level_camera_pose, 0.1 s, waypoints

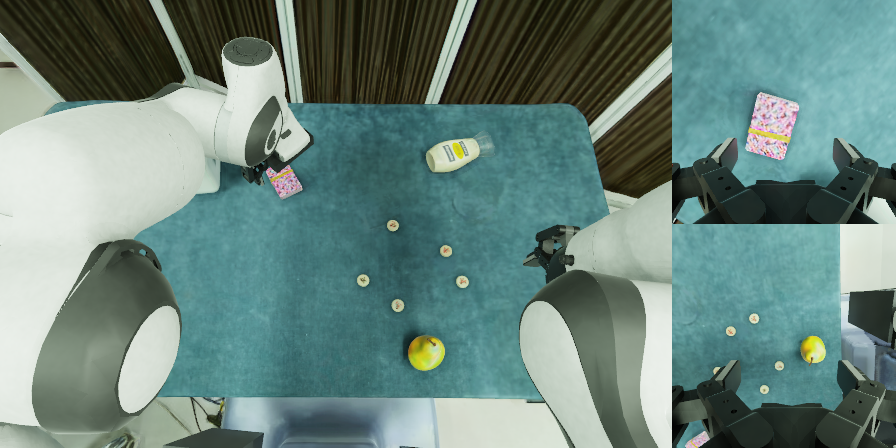R 273 534 112, 0 100 3, -11 3 -99, 85. L -124 755 435, -1 100 0, -71 -1 -71, 85. Camera 854, 1 93 37, 100 -1 0
R568634278500600503489503401085 L469689359499600500429499429085

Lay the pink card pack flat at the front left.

L470695362499600500422499437085
